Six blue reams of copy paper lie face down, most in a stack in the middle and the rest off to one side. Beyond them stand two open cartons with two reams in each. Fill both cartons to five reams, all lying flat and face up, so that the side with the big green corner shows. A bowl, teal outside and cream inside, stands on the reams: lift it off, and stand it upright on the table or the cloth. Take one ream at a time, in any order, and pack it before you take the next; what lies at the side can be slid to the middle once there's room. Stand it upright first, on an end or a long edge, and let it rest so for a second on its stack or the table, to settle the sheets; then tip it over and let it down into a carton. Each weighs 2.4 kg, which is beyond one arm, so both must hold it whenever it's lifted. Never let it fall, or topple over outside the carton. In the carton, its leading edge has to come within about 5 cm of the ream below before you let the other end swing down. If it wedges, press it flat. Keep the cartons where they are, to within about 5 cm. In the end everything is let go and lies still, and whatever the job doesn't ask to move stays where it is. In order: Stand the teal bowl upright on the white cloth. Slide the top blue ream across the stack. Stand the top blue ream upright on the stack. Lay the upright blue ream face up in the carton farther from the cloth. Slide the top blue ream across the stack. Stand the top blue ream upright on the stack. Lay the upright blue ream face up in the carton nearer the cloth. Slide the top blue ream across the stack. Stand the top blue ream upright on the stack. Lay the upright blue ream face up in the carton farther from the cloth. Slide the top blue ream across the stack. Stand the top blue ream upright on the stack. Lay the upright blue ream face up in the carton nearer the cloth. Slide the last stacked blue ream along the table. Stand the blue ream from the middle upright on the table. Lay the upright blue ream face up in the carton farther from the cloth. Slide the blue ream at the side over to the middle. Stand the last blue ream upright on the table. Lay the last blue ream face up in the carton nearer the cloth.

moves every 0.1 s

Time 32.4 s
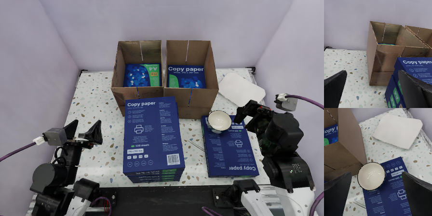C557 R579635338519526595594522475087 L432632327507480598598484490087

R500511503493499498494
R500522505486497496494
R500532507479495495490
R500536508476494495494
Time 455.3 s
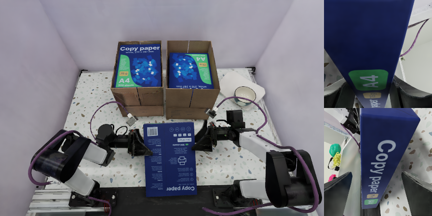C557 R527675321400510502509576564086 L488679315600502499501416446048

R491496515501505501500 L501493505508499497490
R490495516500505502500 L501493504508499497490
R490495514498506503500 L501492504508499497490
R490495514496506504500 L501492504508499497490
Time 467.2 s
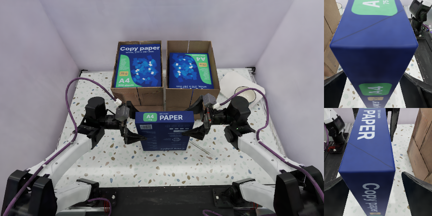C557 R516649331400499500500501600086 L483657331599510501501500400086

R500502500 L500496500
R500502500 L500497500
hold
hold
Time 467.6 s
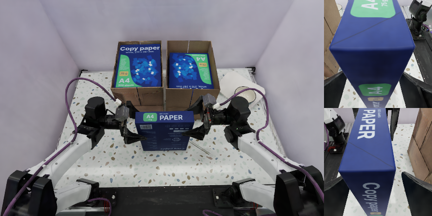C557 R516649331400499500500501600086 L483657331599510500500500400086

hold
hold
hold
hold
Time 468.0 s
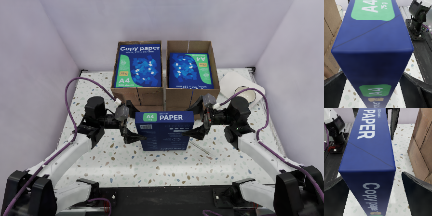C557 R516649331400499500500501600086 L483656331600510500500501400086

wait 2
R499504500499501497500 L502500499499500502500
R497506499498503494500 L503499498499500503500
R496508498498503490500 L504498498499499505500
R495504499500504488500 L505501497499499507500
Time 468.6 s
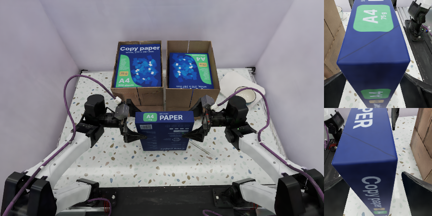C557 R516652330400505502502506600086 L484654331599511499499501400086

R494501499502502485500 L505504497498498509500
R494506497502501483500 L505507498498498511500
R495509496502498480500 L504509498498498512500
R495512494503495478500 L504510497498498513500
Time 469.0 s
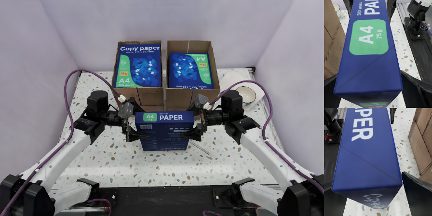C557 R515652330402519504504504600086 L486651331599517499498503400086

R497511495502495483460 L501513498498498511460
R499510494501496488460 L499516499497498509460
R501507493501497493460 L498518501496498507460
R500501497503498496460 L498516500496498506460
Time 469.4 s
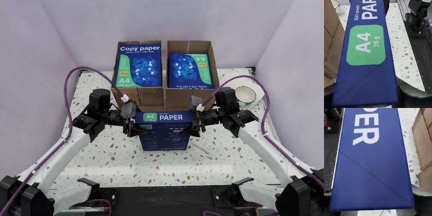C557 R514655330404529501501502600049 L487650330598521499498504400049

R500500498501499497460 L498516500496498505460
R499500498500499497460 L498516500496498505460
R500500498500499497460 L498516500496499504490
R500493498 L498508500496499504490
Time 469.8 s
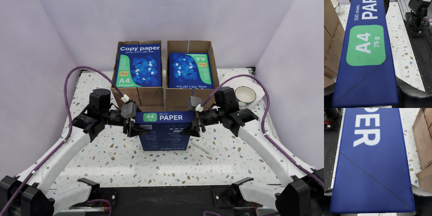C557 R514655329405531500500501600049 L486650330598522499498504400049

R500485498 L499500500496499504490
R500477498501500500490 L499492500497499503490
R500470498 L499485499497498503490
R500463498501501504490 L499478499499499501490
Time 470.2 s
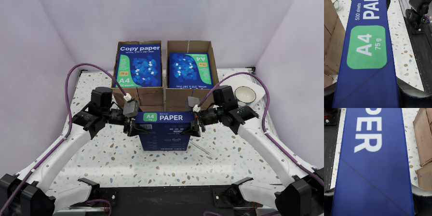C557 R515655329407537500500500600048 L487650330596527499499502400048

R499456497501500505490 L499470498
R499449497502500507490 L500463497501501497490
R498443498504499508490 L499456497503501495490
R498438500506500510490 L500450499506500494490
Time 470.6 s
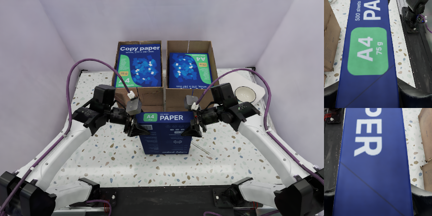C557 R515653327409541498501507600048 L487650328595531496498494400048

R498433503510500511490 L500444502509500493490
R498429505512500512490 L500439503511500492490
R498427505513500512490 L500437504513500491490
R498428505513500512490 L500438503513501491490
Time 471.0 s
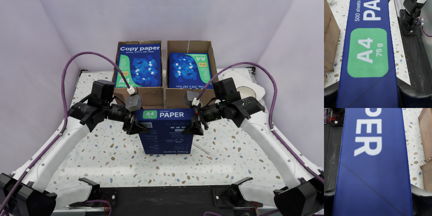C557 R516647326409542498501507600048 L487643328595532496498493400048

R498429504514500512490 L501439503513501491490
R499429503514500513490 L501439502513501491490
R499429502514500513490 L502438501513501491490
R499428501514500513490 L502438500513501491490
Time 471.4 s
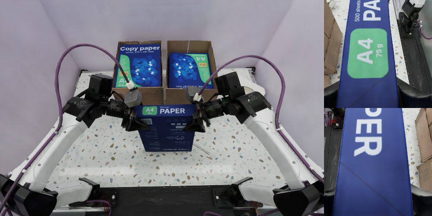C557 R516640326410543499502506600048 L488637328594533496497495400048

R499428501514500513490 L502437500513501491490
R499428500514500513490 L502437500513501490490
R499428500515500513490 L502437499514501490490
R499428499515500513490 L502437499514501490490
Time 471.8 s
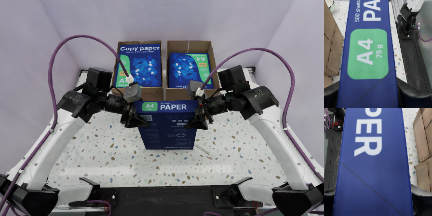C557 R517633326410544500503505600048 L488630328594533495496496400048

R499428499515500513490 L502436498514502490490
R499428498516500514490 L503436498514502490490
R499428498516500514490 L503437497514502489490
R499429497516500514490 L503437496514502489490
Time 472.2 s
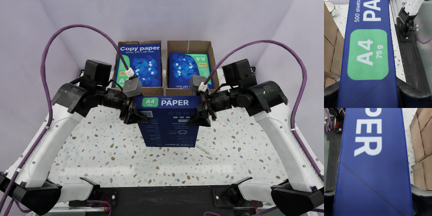C557 R518626325410544502504504600048 L489623328594534494495497400048

R499428496516500513490 L503436496514502489490
R499427496517500514490 L503435495515502489490
R499427495517500514490 L503435495515502488490
R498433496517500514490 L502441495515502488490
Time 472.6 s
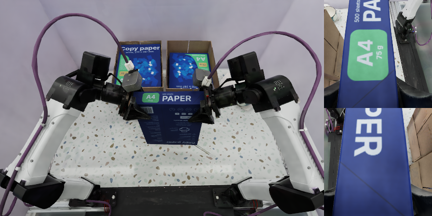C557 R519619324411545504506502600048 L490616327594534494493499400048

R497437496516500514490 L501445496514502488490
R496441497516499514490 L501449496514502489490
R496442497516499514490 L501450496514502488490
R496442497517499514490 L501450496514502488490
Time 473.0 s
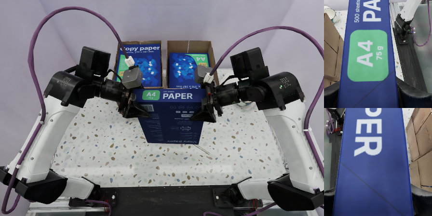C557 R520616324411545505507502600048 L491613327594534493492499400048

R496443497518499514490 L501450496515502488490
R496442497518499515490 L500450496515502488490
R496442497518499515490 L500450496515502487490
R495443497518499515490 L500450496515501487490
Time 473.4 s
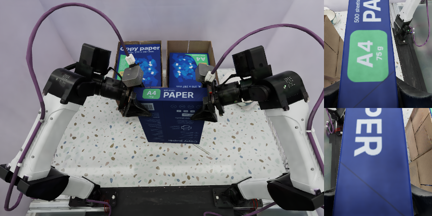C557 R520614323411545506508501600048 L491611327593535492491499400048

R495443497518498514490 L500451496515501487490
R495443497518498515490 L500450496515501487490
R495443497518498515490 L500450496515501487490
R495445497518498515490 L500452496515501487490
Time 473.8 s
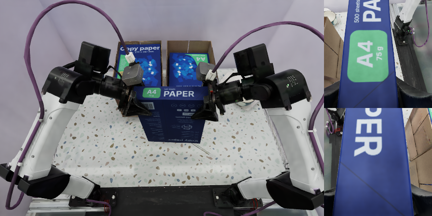C557 R520612323411545507508501600048 L491610327593535492491500400048

R495446497518498515490 L500453496515502487490
R495447498518498515490 L499454496515501487490
R495447498518498515490 L499454496515501487490
R495448498518498515490 L499455496515501487490
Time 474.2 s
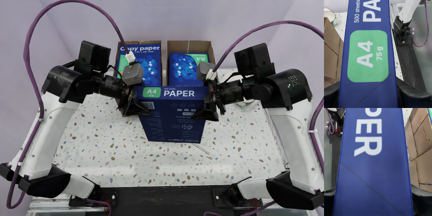C557 R520612323411545507508501600048 L492609327593535492491500400048

R494448498518498515490 L499455496515501487490
R494450498518498514490 L499457497515501487490
R494455499517497513490 L500461497514502488490
R494460499515497512490 L500467498513502489490
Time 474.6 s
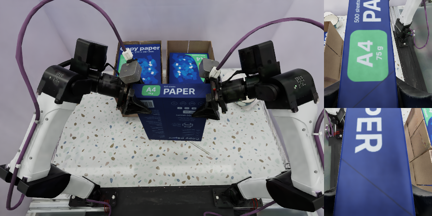C557 R520608323410543509509498600048 L491605326594533493492503400048

R494463500515497512490 L500469499512502490490
R495468501514497511490 L501473500512502490490
R495473503513497509490 L501478502511502492490
R496478506512498508490 L502484505510502493490
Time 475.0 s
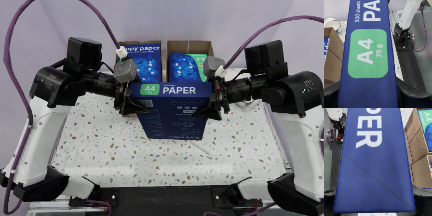C557 R520604321408539510509496600048 L491601324595530493492504400048

R496480507511498507490 L503487507510502494490
R496481508511498507490 L503488507510502494490
R496481508511498506490 L503488508510502494490
R496481508512498506490 L503488508511502494490
R496481508512498506490 L503488508511502494490
R496481508512498506490 L503488508511501494490
R496481508512498506490 L503488508511501494490
R496481508512498506490 L503488508511501494490
R496481508512498506490 L503488508511502494490
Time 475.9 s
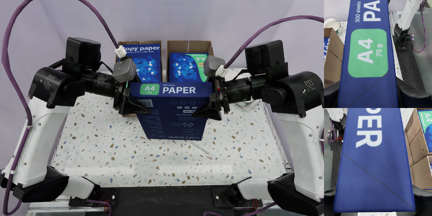C557 R520603321408538509508496600048 L491601324595529494492505400048

R497482508511499506490 L503489508510502495490
R497484508511499505490 L504491508509502495490
R497486507509499504490 L504494507508502496490
R497489506507499504490 L504496506507501497490
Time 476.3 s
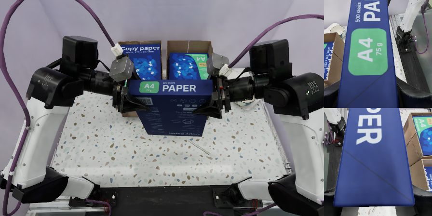C557 R520601321407535511509492599048 L491599325596526494492509401048

R496492505506498503490 L503498505505501499490
R496494505505498503490 L503500505504501499490
R496495505504499502490 L503501505504501500490
R496496505503498502490 L503501504503501500490
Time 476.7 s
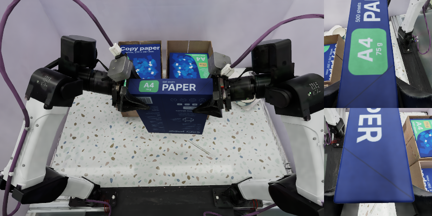C557 R520600322407533512509489599048 L491598325597525495491512401048

R496497504503499501490 L503502503
R497498503 L503502503
R497499503 L503502502
R497499502 L503502502
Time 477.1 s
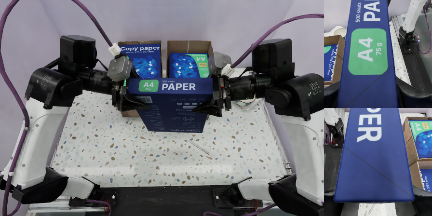C557 R520600322406533512509488599048 L491598325597525495492513401048

R497499502 L503502502
R497499502 L503502502
R497499502 L503502502
R497499502 L503502502
R497499502 L502502503
R497499502 L502503503
R498499502 L502503502
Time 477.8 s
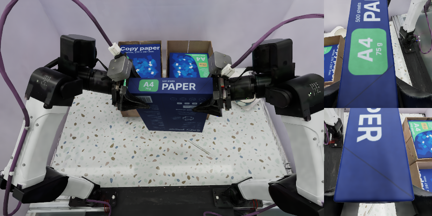C557 R520599322406533513509487599048 L491597326597525495491514401048

R498500503 L502503502
R498500503 L501503502
R500488501503500501490 L504491501502501500490
R501477499506501501490 L506480500505502499490
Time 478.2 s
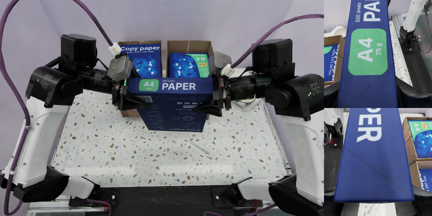C557 R520599323406533514510487599048 L491597326597526495491514401048

R503467497511502500490 L509469499510504498490
R504462494516503499490 L510464497514505496490
R503470496521501498490 L510471496519505495490
R501481499524500497490 L508479497522504495490
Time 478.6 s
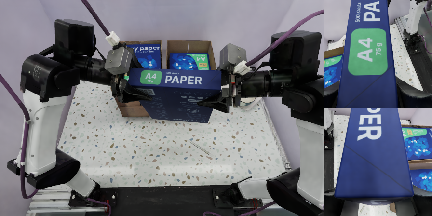C557 R522590321407530522514474596048 L493588326597524493487527405048

R499490502527498496490 L506486498525503494490
R498489504531497495490 L505485498529503493490
R497487505536496495490 L505482497533503491490
R496484506539494494490 L503478496536502490490
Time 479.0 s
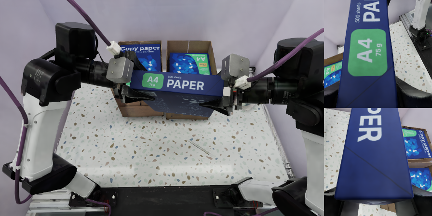C557 R523590321408529528515461591048 L495588326597524495485541410048

R495483507542494494490 L503476496539503489490
R495481508544493493490 L504475496541504488490
R495480509546493493490 L504474496542504488490
R496479510547494492490 L505473497543504488490
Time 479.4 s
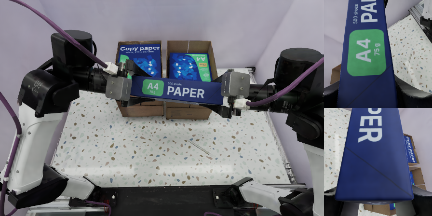C557 R524591321408525531512443581048 L495588325597523498484560421049

R496477512549494492490 L506473498545503487490
R496476514551494492490 L506472498546503487490
R500474520552493492490 L510473502547502487490
R503471526553493493490 L513473505548501488490
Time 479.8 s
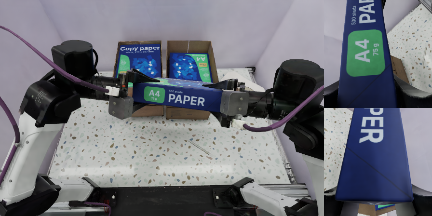C557 R525592322408522534507427568049 L496590326598521502485576437050

R510470533551495495490 L519473511547501490490
R513470538550496497490 L522473515546502492490
R517468540547498500490 L524473516542504495490
R520468541545501501490 L527474518539506496490
